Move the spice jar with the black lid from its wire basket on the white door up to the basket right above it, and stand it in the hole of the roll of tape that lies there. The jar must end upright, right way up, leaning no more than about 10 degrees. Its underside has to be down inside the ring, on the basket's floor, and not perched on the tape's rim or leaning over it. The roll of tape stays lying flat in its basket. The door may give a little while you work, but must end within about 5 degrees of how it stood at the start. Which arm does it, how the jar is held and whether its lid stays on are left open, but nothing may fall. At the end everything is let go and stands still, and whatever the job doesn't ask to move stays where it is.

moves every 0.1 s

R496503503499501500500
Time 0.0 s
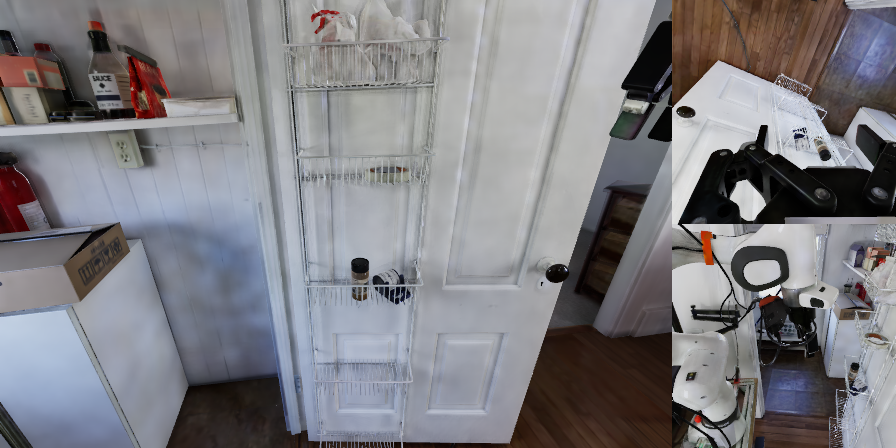C522 R586510341484598513410491458088e638452220

R493506505
R482514512497504498500
R471520517496506496500
R463525521495507495500
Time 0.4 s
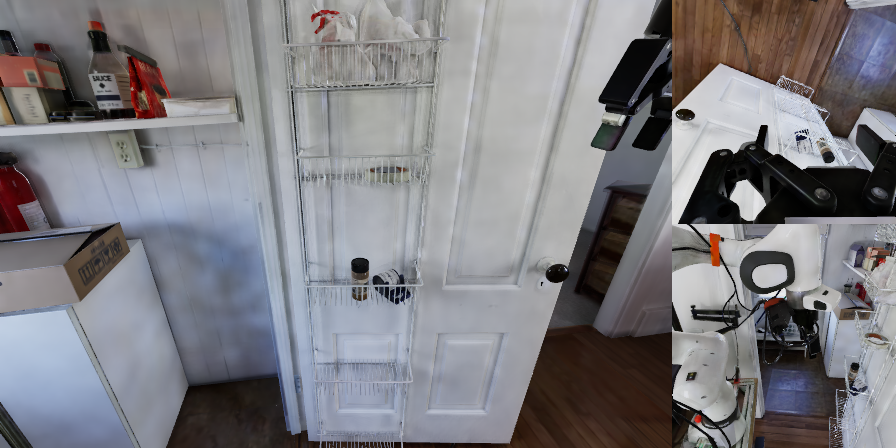C522 R583514343487598512408493461088e636448224

R459526523494508494500
R457524525495508494500
R456522525495508494500
R464516521496507496500
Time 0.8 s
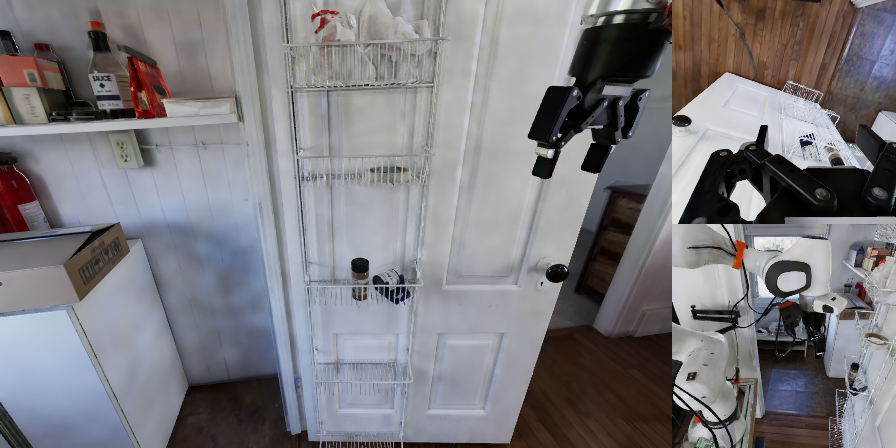C522 R572523349495599509405498467088e629439236

R464516521497507496500
R464517523498508496500
R462520524499508495500
R469517522499507495500
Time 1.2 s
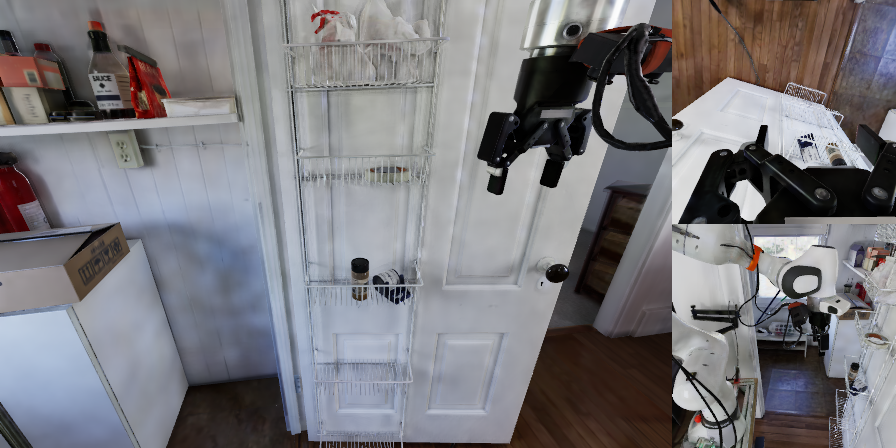C522 R561529353499600507404501473088e623433248

R470518524500507494500
R470519527501507494500
R467521528502508493500
R472518524502506495500
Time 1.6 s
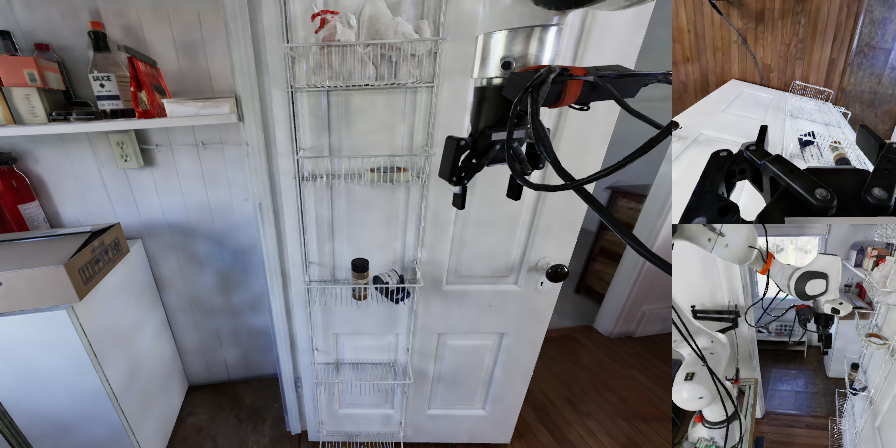C522 R553535357505600508402506479088e616430259

R470519525503506495500
R469520526504506496500
R465522528506507495500
R470518524505506496500
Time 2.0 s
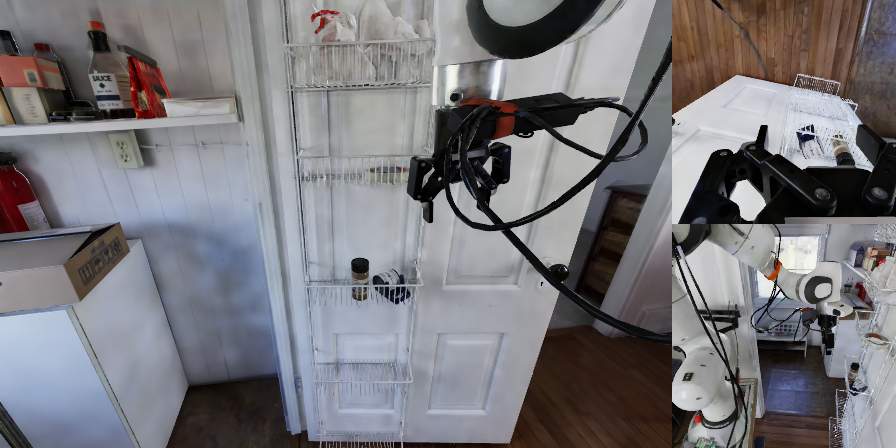C522 R544541362510599512402512485088e610430271

R469520524506506497500
R467521526507506498500
R465524527509506498500
R471519522507505499500
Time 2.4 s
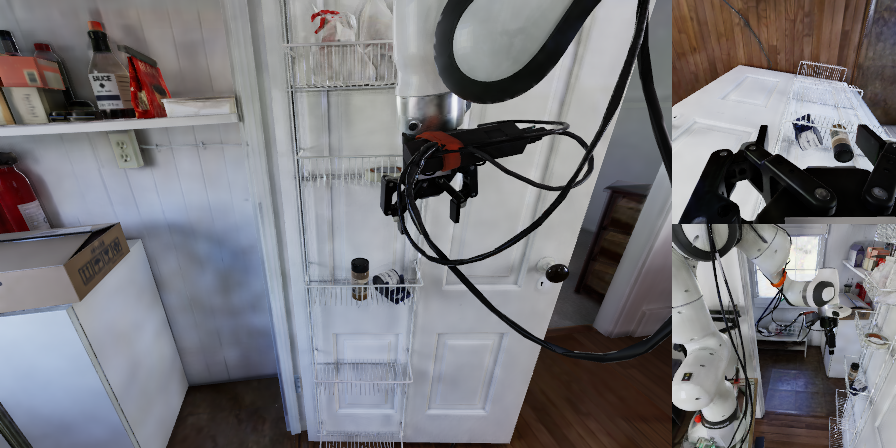C522 R535548367514597518402516491088e605431283

R470521522509505500500
R469522525512505501500
R469521523512504501500
R466525522515504502500
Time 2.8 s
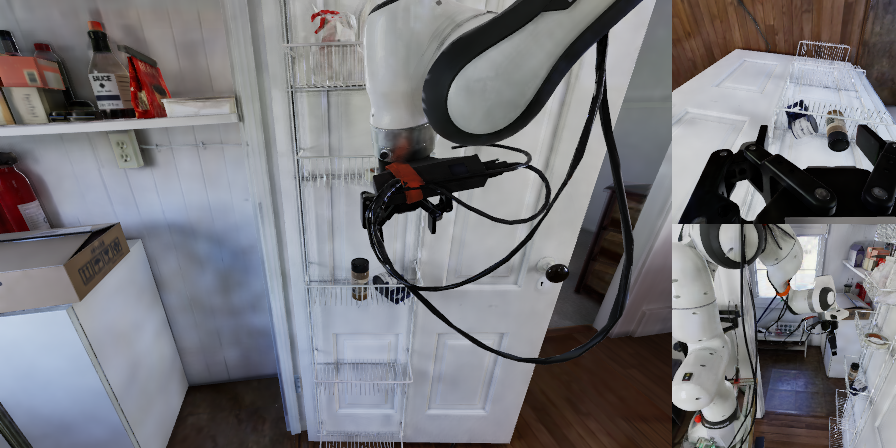C522 R528554373515594529402517496088e601433293

R464527522518504503500
R471520518514503503500
R473521517516502504500
R474519520519501505500
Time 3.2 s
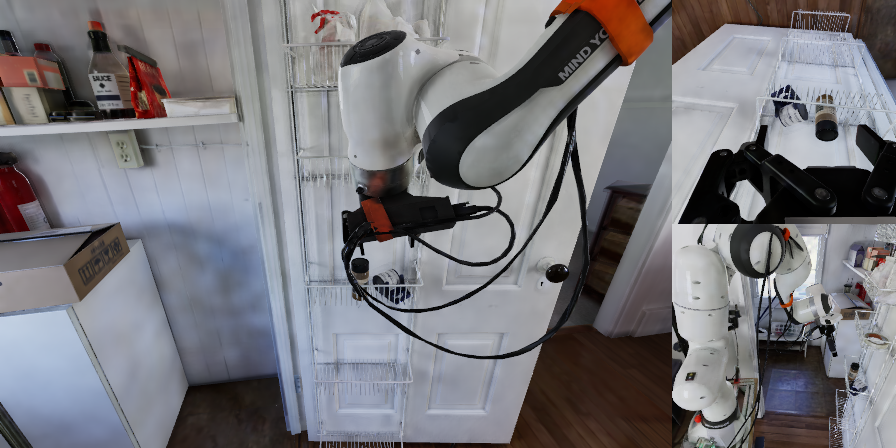C522 R520561377514589544401515501088e597437301

R480514518515501504500
R480516515516501505500
R481514516517500505500
R484511515516500505500
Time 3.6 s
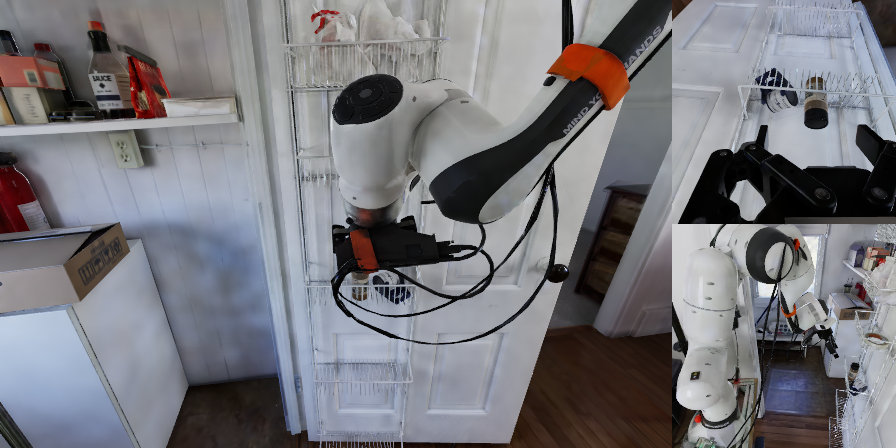C522 R515567381511580559401511503088e593440306

R486511513516500505500
R489508513516500504500
R491506513515500503500
R492505511513500503500
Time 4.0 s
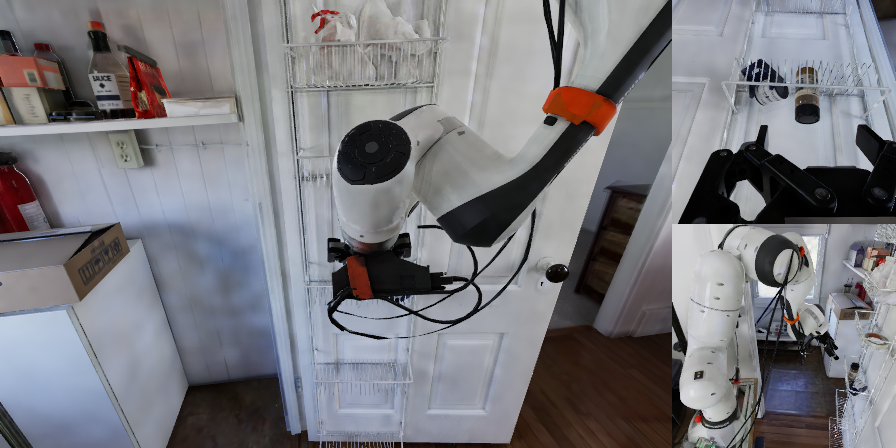C522 R512570382506572569400506503088e589443308

R493504511513500503500
R494503511514499503500
R494503511514499503500
R495503509512500502500
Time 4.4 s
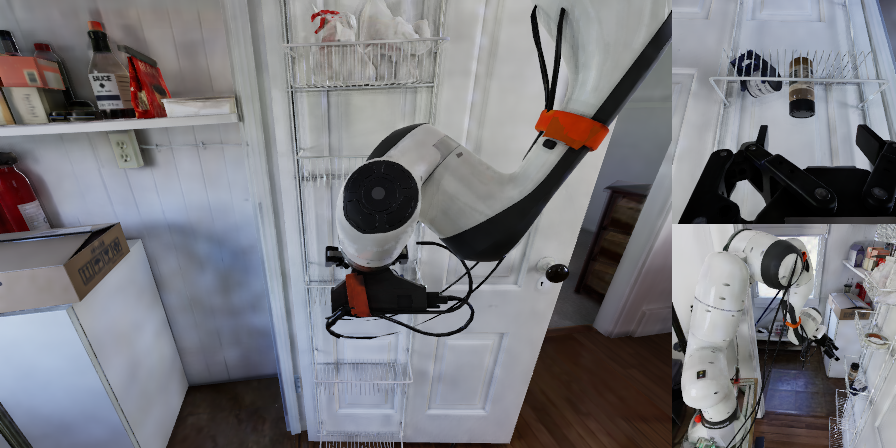C522 R510572384503564577400502502088e586445309

R496502507510500502500
R497499506507500501500
R498497506505500501500
R499496507504500500500
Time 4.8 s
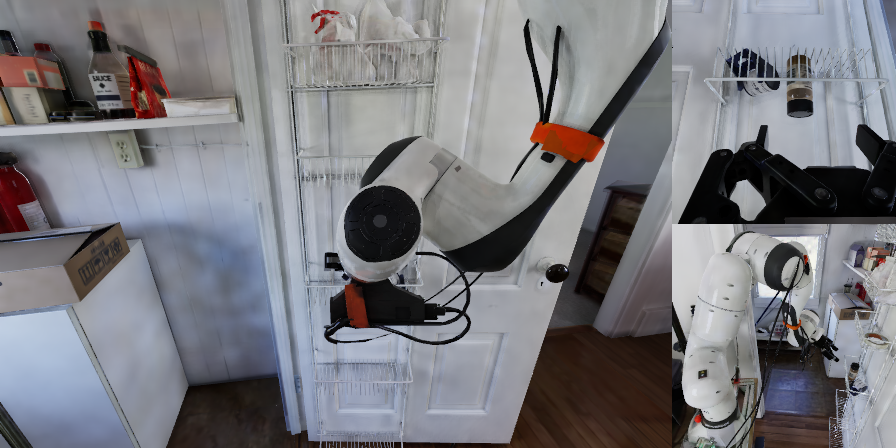C522 R510573384503560580400501503088e584446310

R499496507503500500500
R499496506
R499497504
R499499502
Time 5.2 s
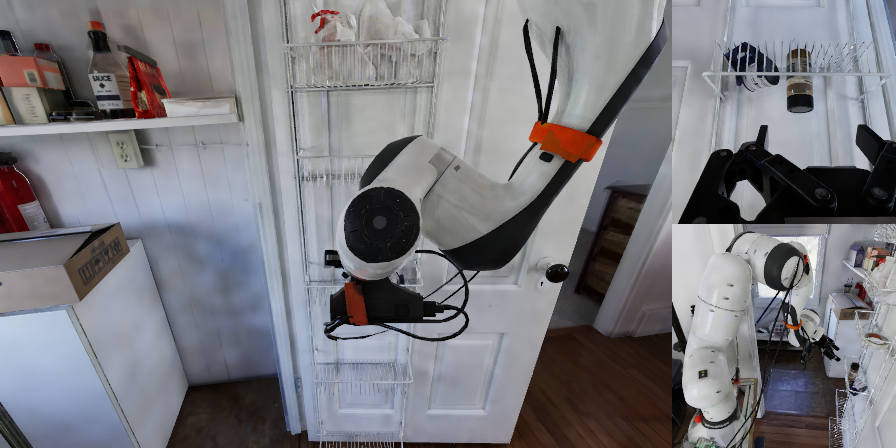C522 R510572386503558581400501503088e584446310

hold
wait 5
R500500501
R500501501
R500506506503500500500
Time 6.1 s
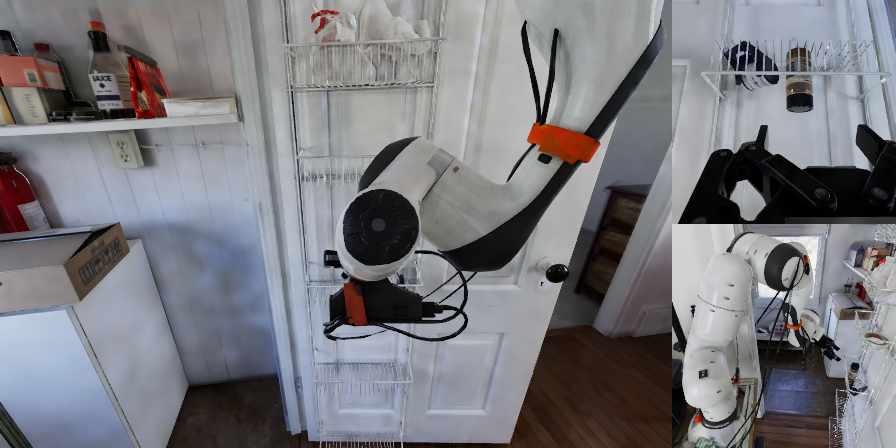C522 R509572386503558582400501503088e583447310

R500511511505499500500
R501521520509499500500
R500530527512499500500
R499531527512500500500
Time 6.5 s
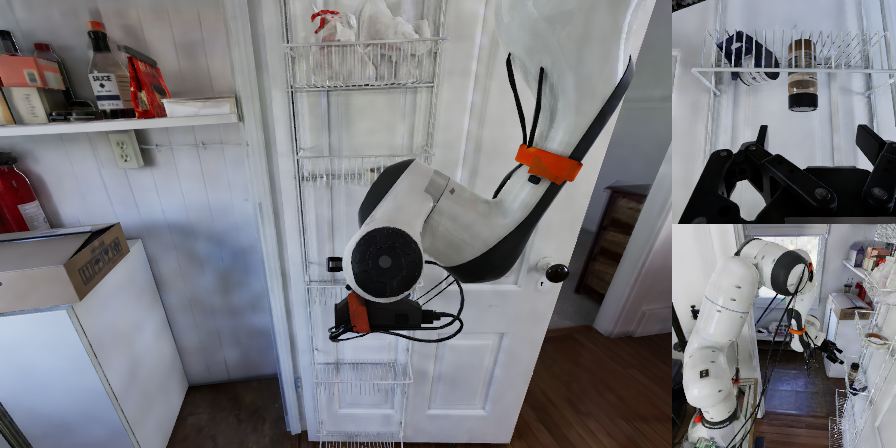C522 R511577392502549587400501501088e580451314

R498533529511500500500
R496531529510500500500
R496526529509500500500
R496521527506500500500
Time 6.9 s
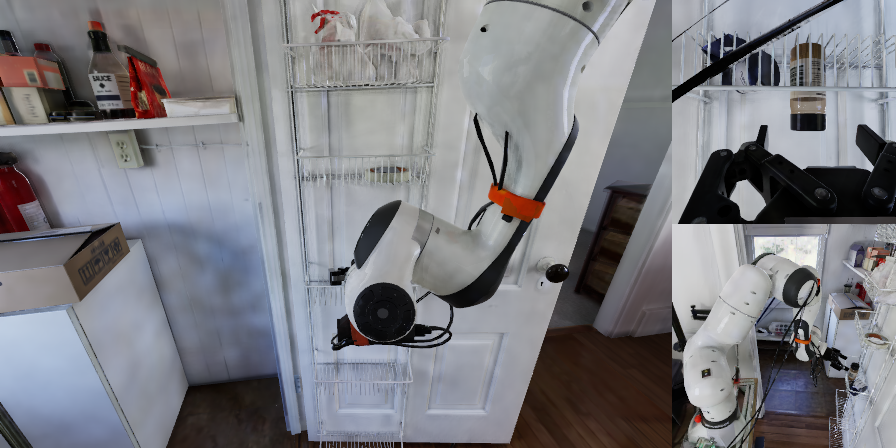C522 R511585400501539592400501501088e574460320

R497516523504500500500e496523519
R497512520e501517518
R499509516
R500508512
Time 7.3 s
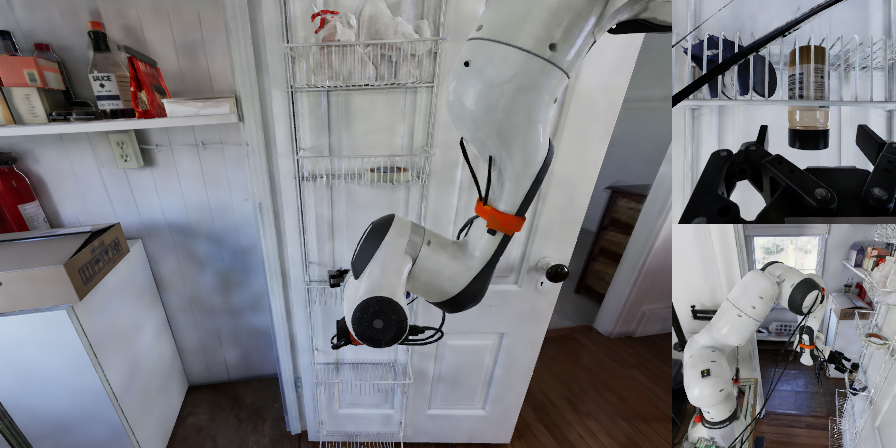C522 R510589406501535593400501500088e572466323

R500506510
R500506509
R500506508
R501506509e511508515
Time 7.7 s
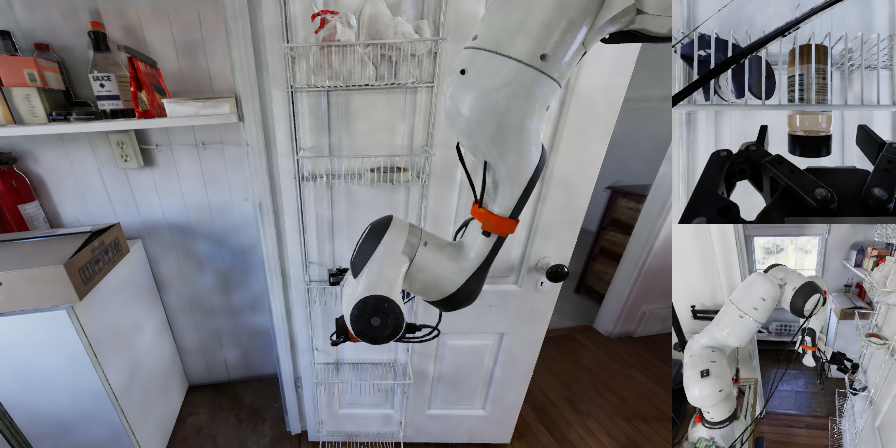C522 R510590409501535594400501501088e572468325

R501506506e512507515
R502505505
R502504503
R501503501
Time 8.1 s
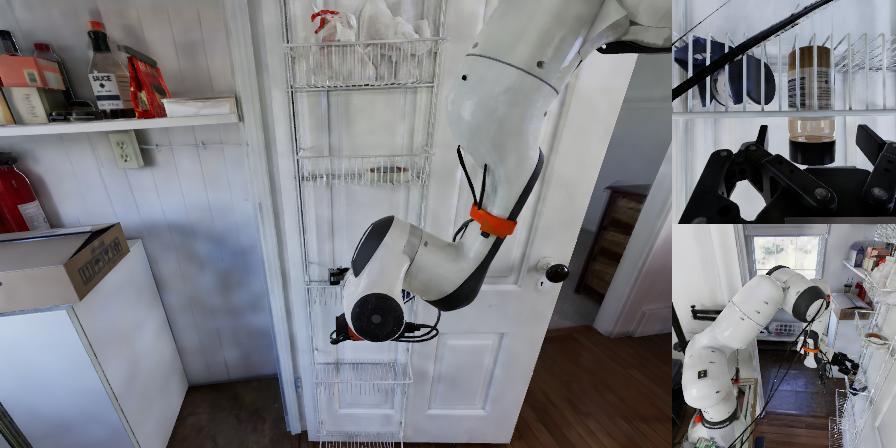C522 R510591411501535594400499501088e574469328

hold
R501501499499500498460
R502501500499500499460
R502501501499500499460
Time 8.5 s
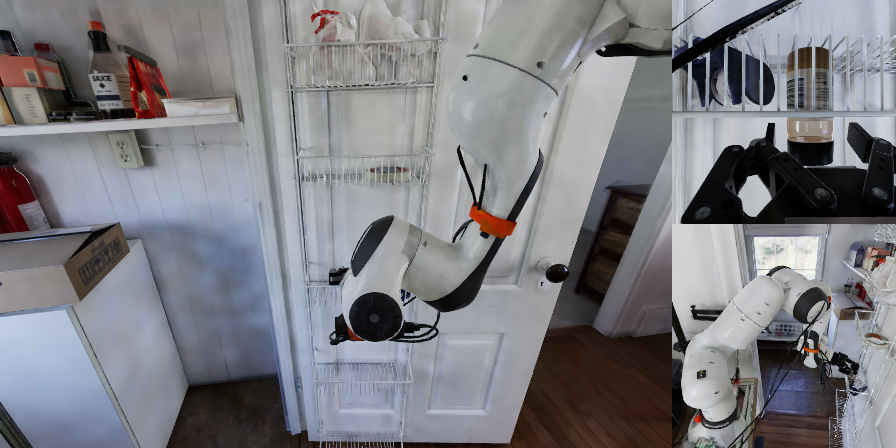C522 R510591411501536593400500501071e574469328

R502501501499500499460
R501501500500500500460
R500500499500500500460
R499500499500500500460
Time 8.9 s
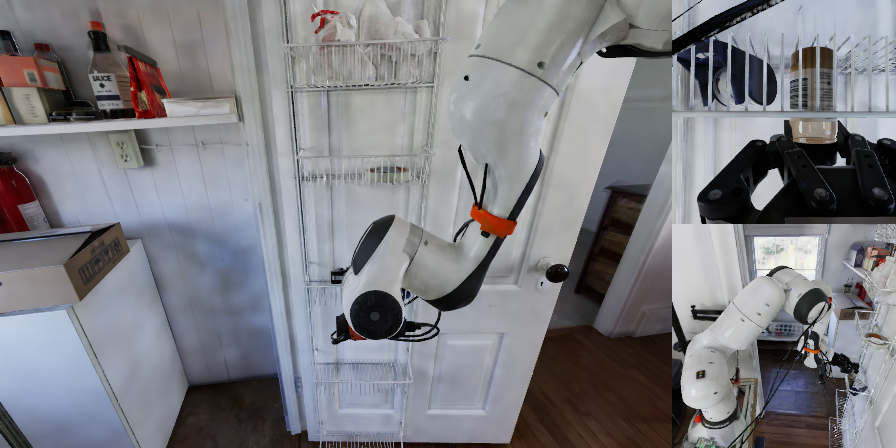C522 R510591411501536593400501501044e575470329

R499500499500500500460
R499500499500500500460
R499500499500500500460
hold
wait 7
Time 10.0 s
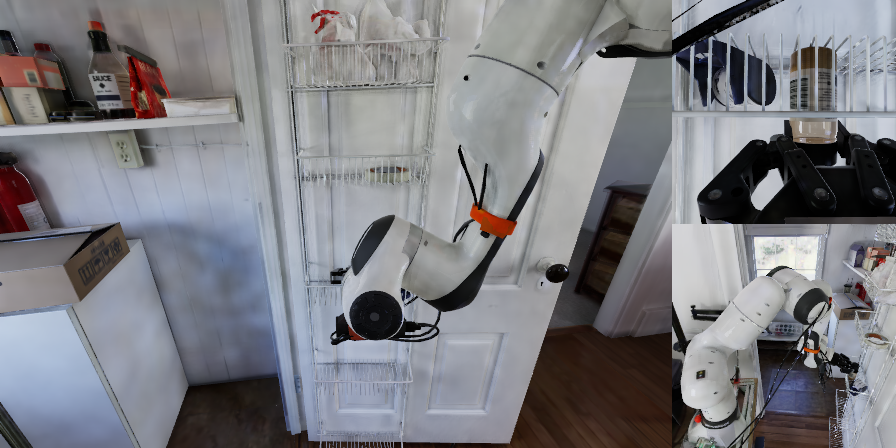C522 R510591411501536593400501501044e575470329

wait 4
R501499501
R501498501
R501489500
R501480500
R501463500e516475492
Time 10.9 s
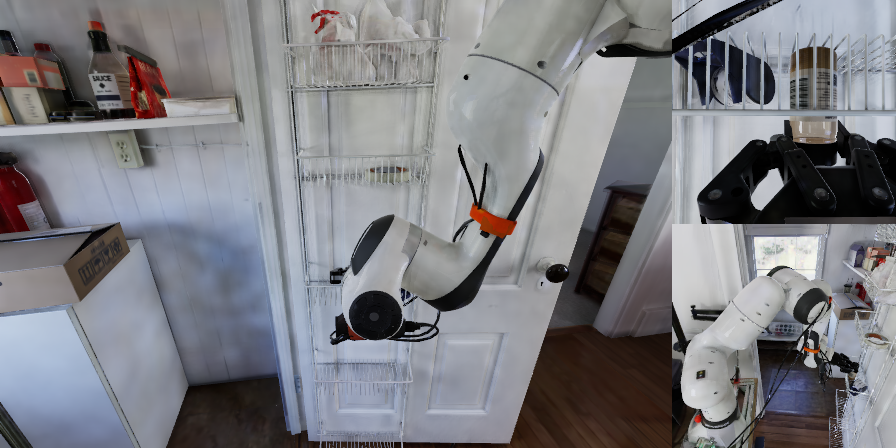C522 R509590411501536593400501501044e575469328

R502447500e522464486
R504432495
R509425490
R515428470
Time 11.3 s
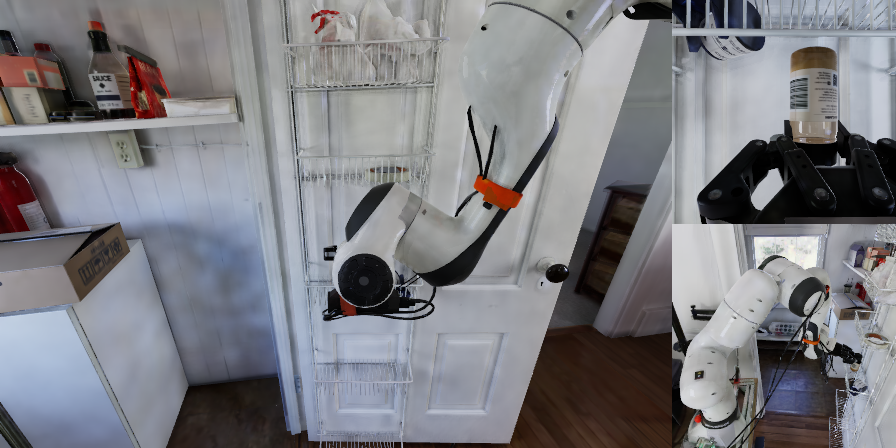C522 R507574411502535594400500502044e579460324

R519433452
R524438438500499499490
R523455450
R526454449
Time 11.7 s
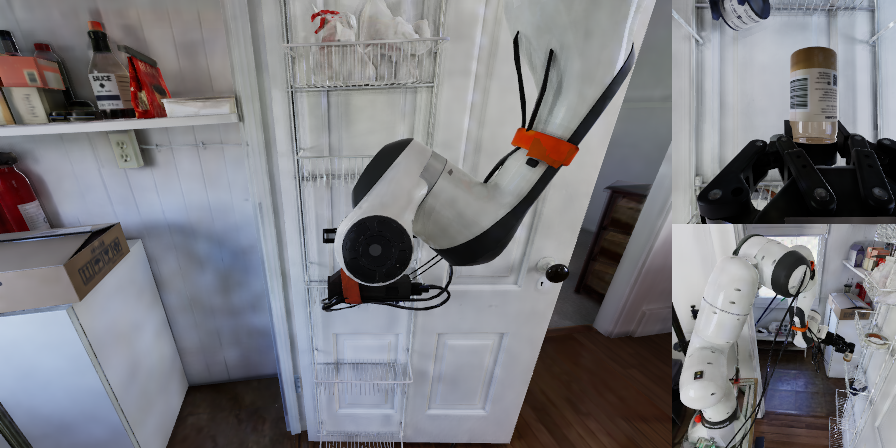C522 R508559398501536593400500501044e585447312

R529445456
R529433457502500499490
R524442468
R525434478503499499490
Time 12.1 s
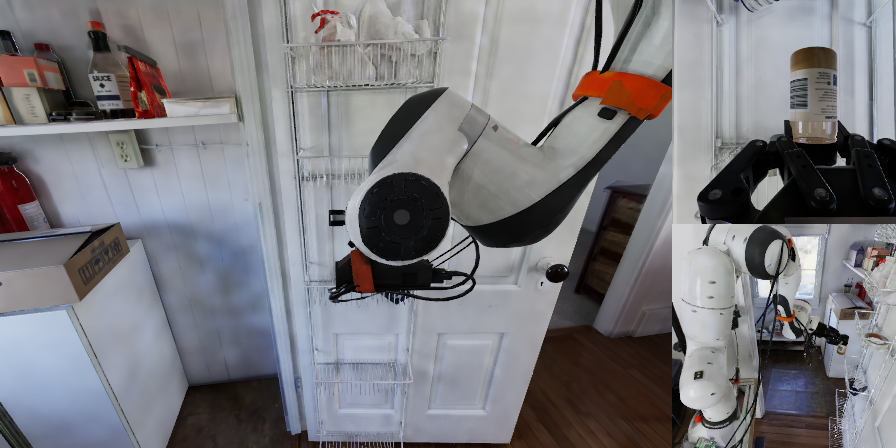C522 R512545387501535594400500501044e592438299

R528430485503499499490
R529421490503499499490
R530413493504499500490
R527434494503500500490
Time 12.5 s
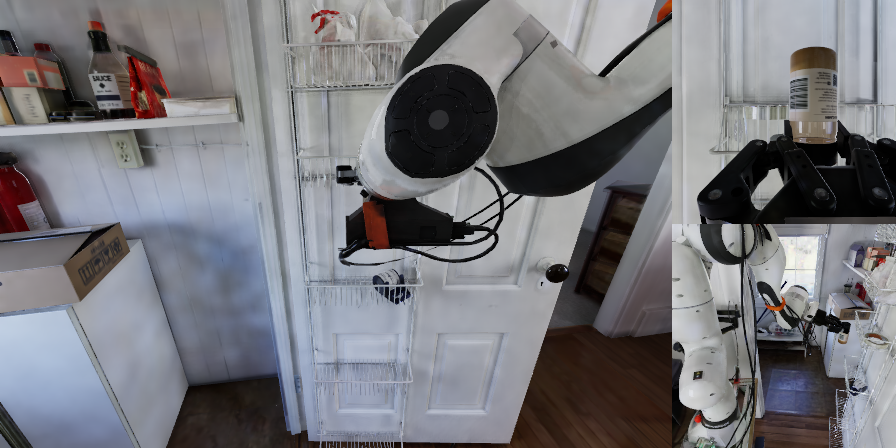C522 R516525385501532595400500501044e601432284

R527437495503500499490
R527440495
R525442497502500499490
R524443497
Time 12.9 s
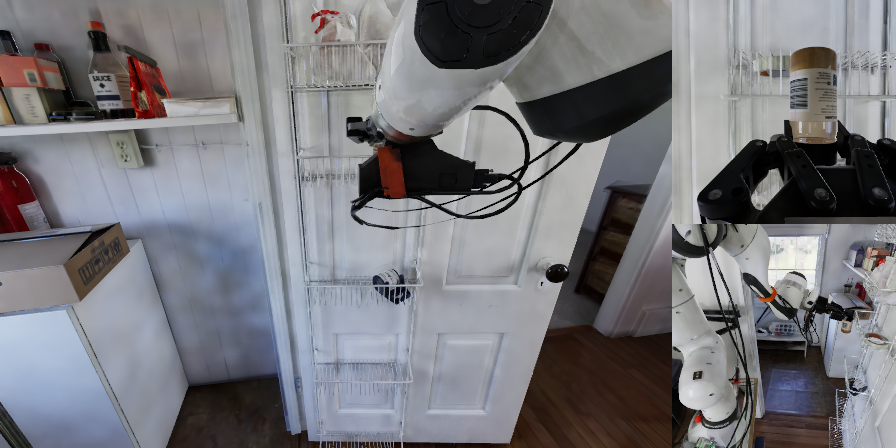C522 R520508385501530595400500501044e608430272

R521454497
R519466496
R516479496
R513488497
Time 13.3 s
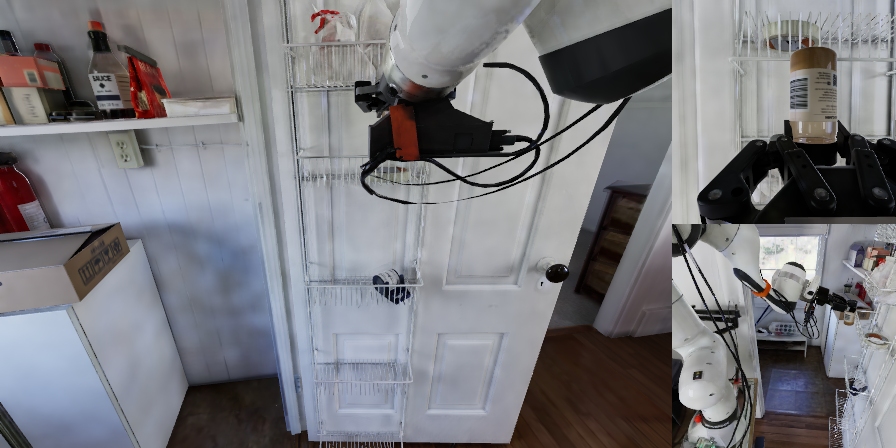C522 R523498385501528596400500501044e612430265

R511494497
R509496498
R509497498
R508496498
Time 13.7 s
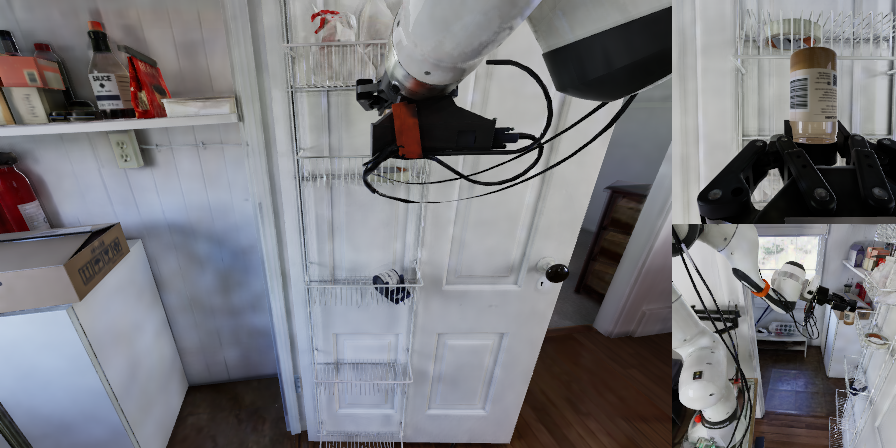C522 R523497385501529596400501501044e613430264

R508496498
R508496498
R506496499
R504498499
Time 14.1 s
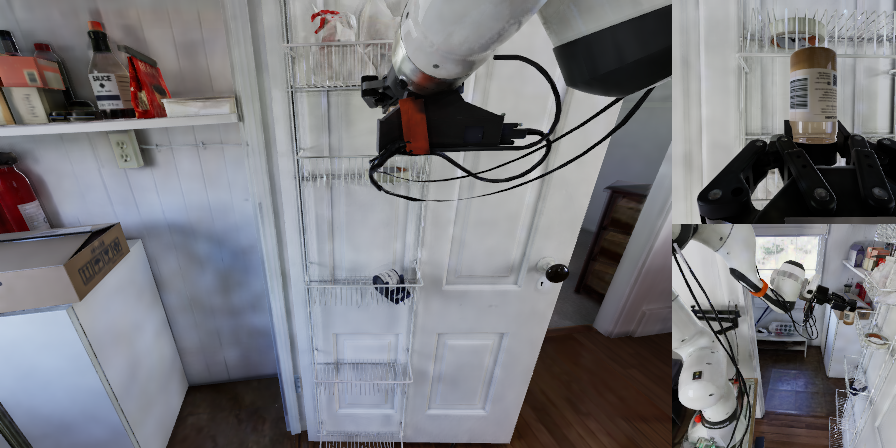C522 R525496384501529596400501501044e614430262

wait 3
R498501501
R498501501
R498501501
R498501501
R498501501
R498501501
R498501501
R498501501
R498500501
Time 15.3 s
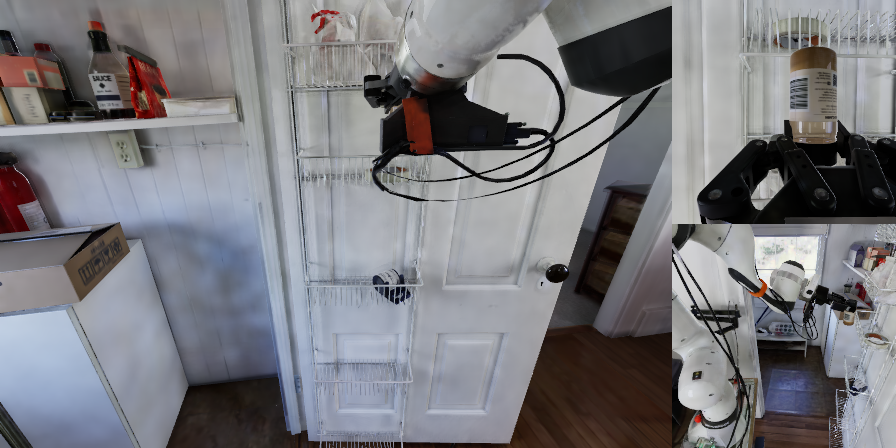C522 R526497384501529596400501501044e614430261

R498500501
R498499501
R498499501
R499498501
R499499501
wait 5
R500499503
R501499507
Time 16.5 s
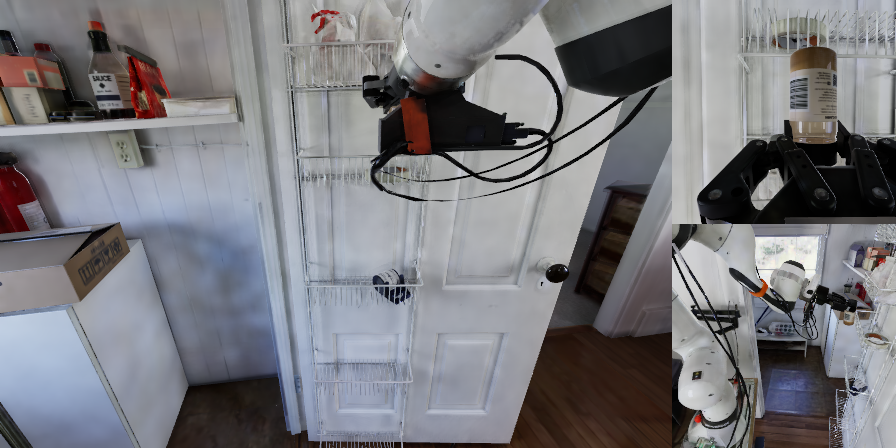C522 R525496384501529596400501501044e614430262

R501499519
R502500530
R501500540
R500501546
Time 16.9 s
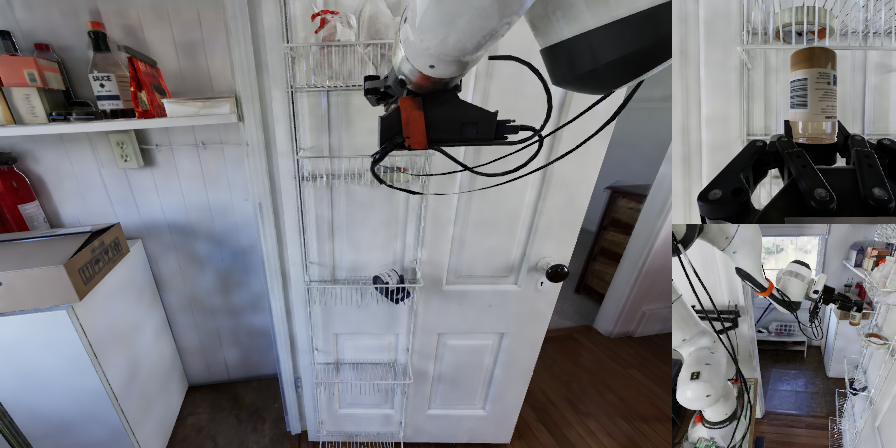C522 R527496392503529596400501502044e612430266

R499502548
R498503547
R497508542
R496514538499498501490
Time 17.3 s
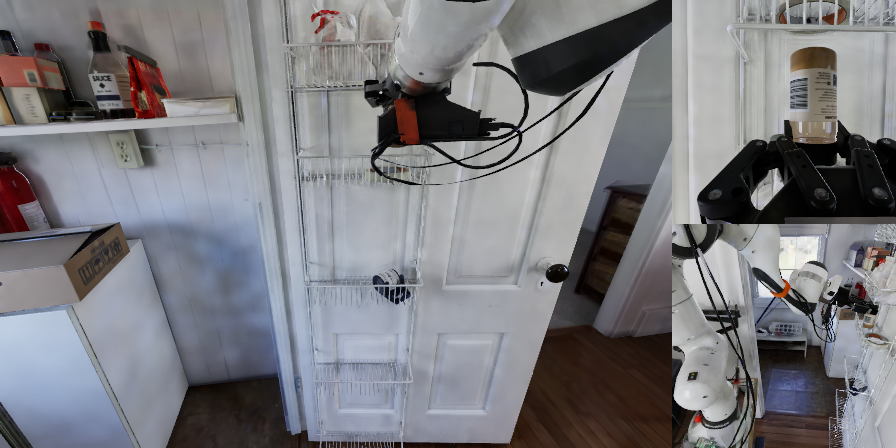C522 R528497405503529596400502503044e609430275

R495520532498498501490
R494524528497498501490
R494525524497498501490
R494526521497498501490
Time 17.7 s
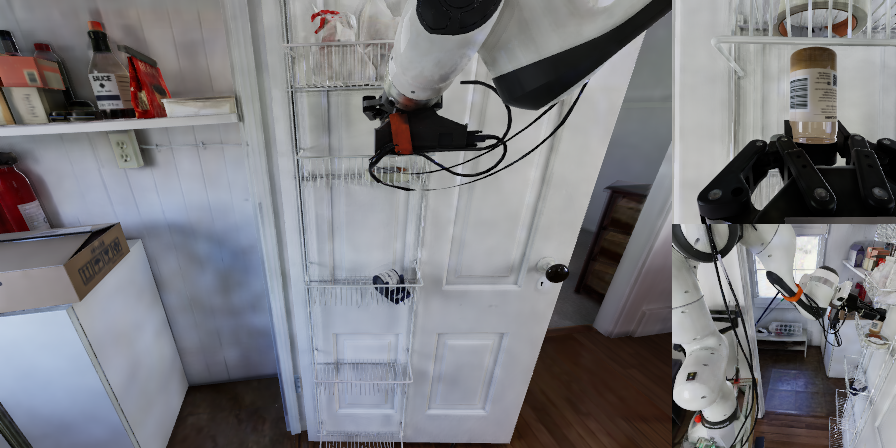C522 R528503413503533594400502503044e606431283

R495518514498498501490
R495518510
R495516507499498501490
R496515505
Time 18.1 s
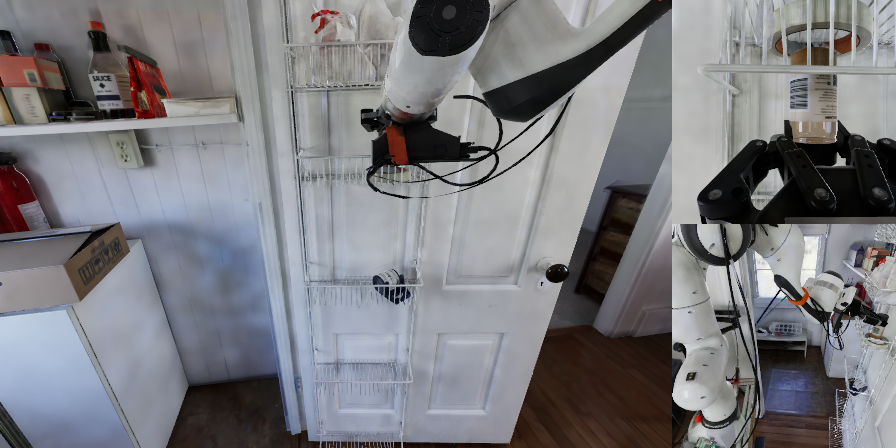C522 R527509416503535593400502503044e605432288

R497514503
R498512503
R498511502
R498511502500498501490
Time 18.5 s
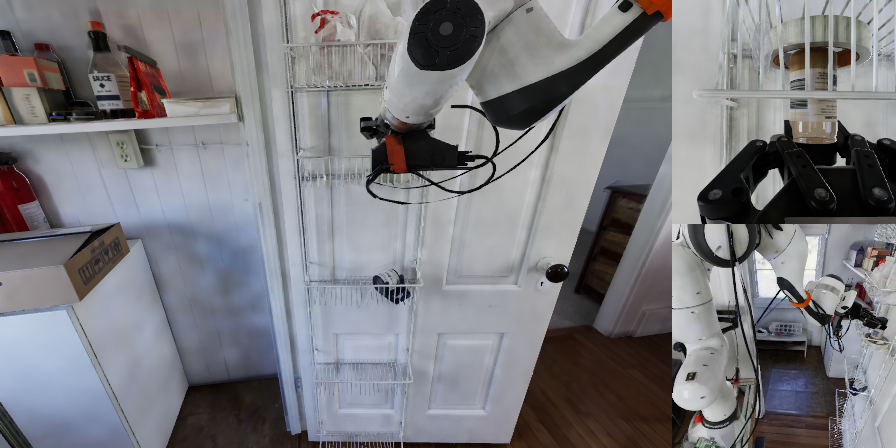C522 R527513416503536593400501502044e604432291

R498508501
R498508501
R498508501
R498506501
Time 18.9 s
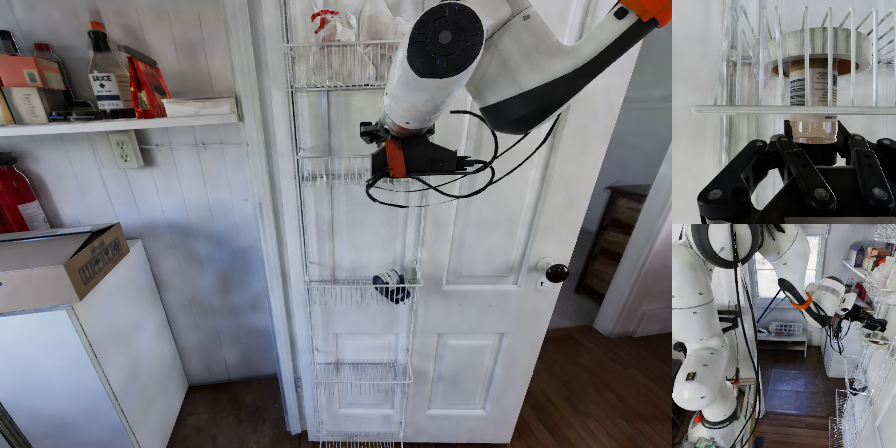C522 R527515416502537593400501502044e604432292

R499505501
R499503500
hold
hold
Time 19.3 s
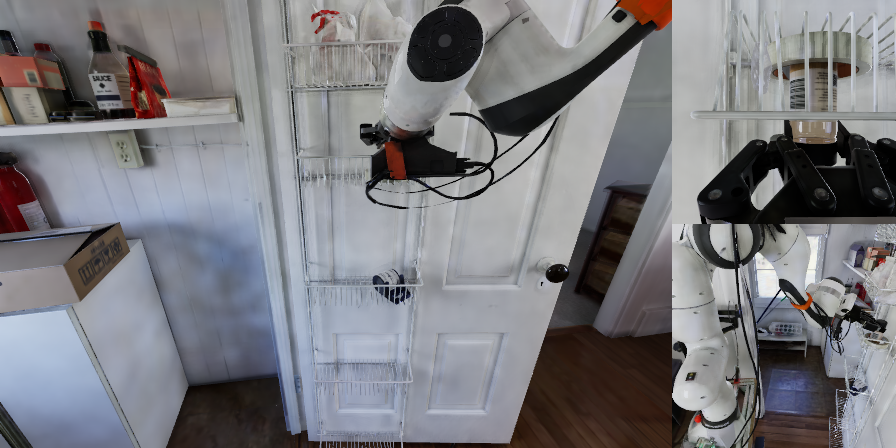C522 R527515417502537593400501502044e604433292

hold
hold
R499502499
R499502498
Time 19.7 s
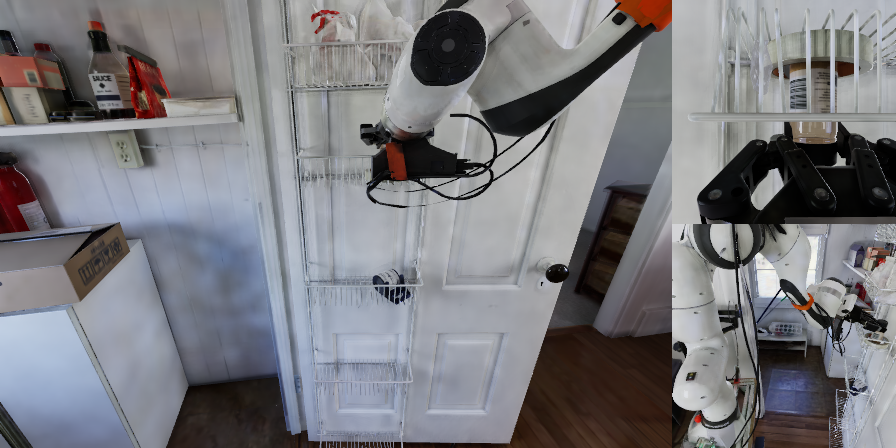C522 R527515417501536593400501501044e604433292

R499502497
R499502497
R500502498
R500502498
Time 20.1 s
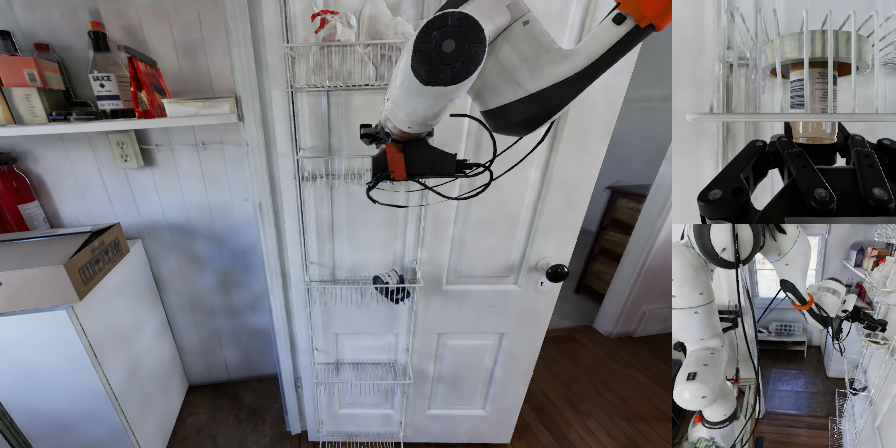C522 R526515417501536593400501501044e603433292

R501502498
R501502498
R501502498
R501502498
R501502498
R501502498
R501502498
R501502498
R501502498
R501502498
R501502498499500500526
R501502498499500500526
R501502498499500500526
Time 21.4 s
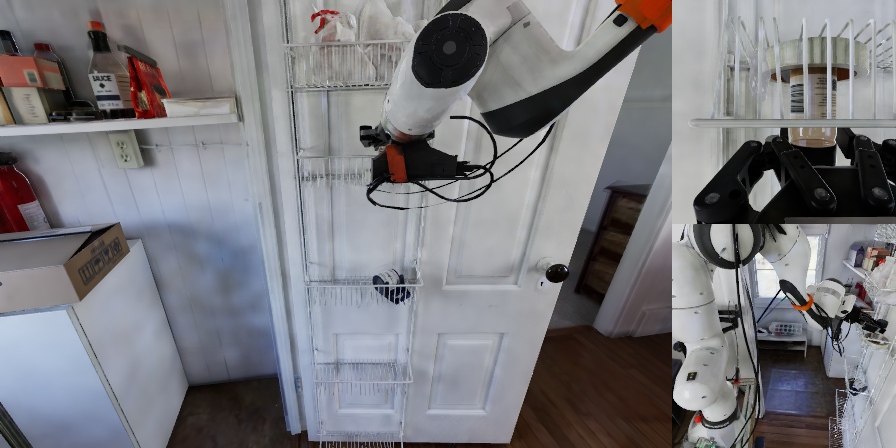C522 R527517416501537593400501500056e603433292

R501498501500501500519
R500493504501501500510
R500491505
R500491505
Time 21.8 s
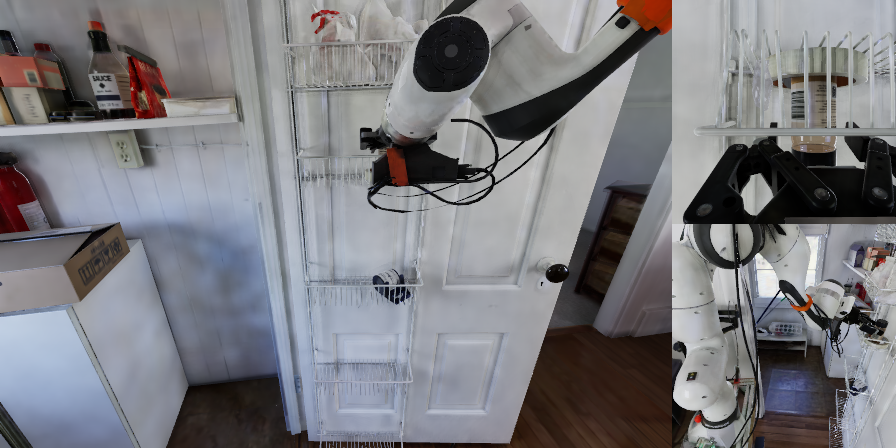C522 R527517416500537593400501500070e603433292

R500492504
R500495504
R501498503
R502500502
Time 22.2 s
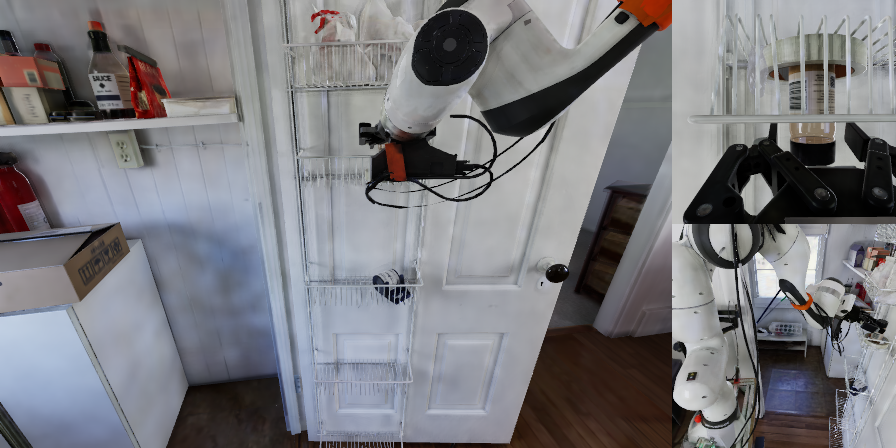C522 R526516416501536593400500501070e604433292

R502501502
R501501501
R501501499
R500500498
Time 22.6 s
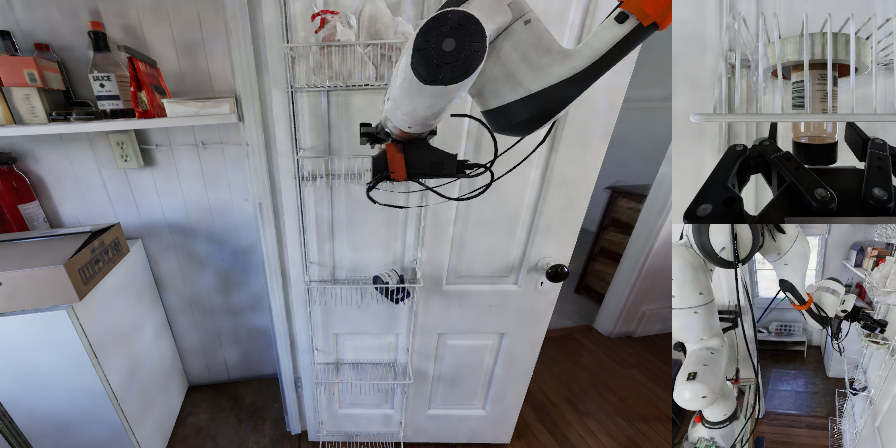C522 R527515416501536593400501501070e604432292

R500496487
R499491477
R499486463
R500482452
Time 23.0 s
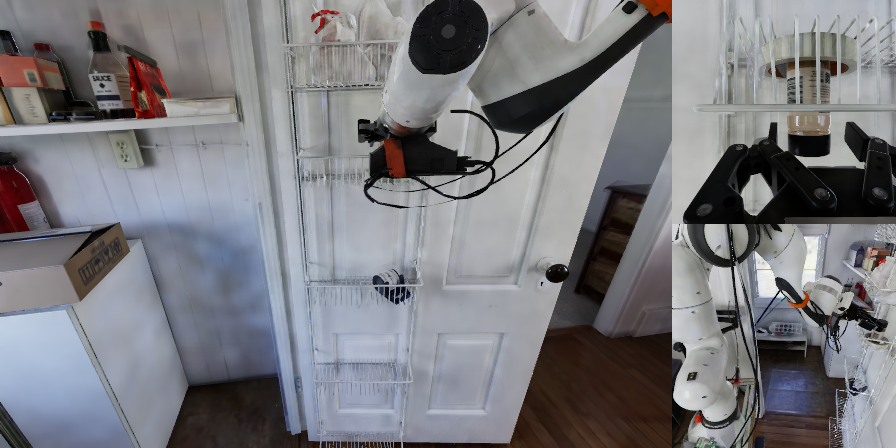C522 R525514412501538593400500501070e604432289

R503485458
R506485458502500499513
R508487461501500499513
R508489463501500499510
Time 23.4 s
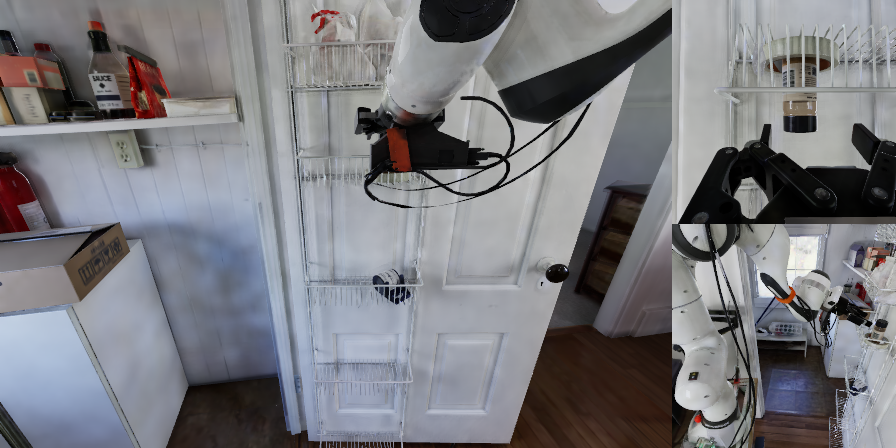C522 R525509402501537593400500501083e607430280

R507489466
R507491471
R507493475
R506495479
